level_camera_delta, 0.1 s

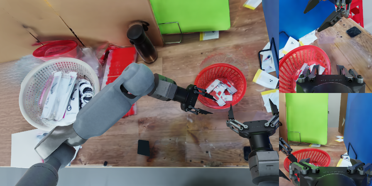R 73 724 276, 1 28 96, 100 -1 0, 103. L -38 792 301, 65 75 -11, -47 29 -83, 44. Camera 859, -33 84 43, 93 37 0

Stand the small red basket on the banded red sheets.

L506513503500500500501
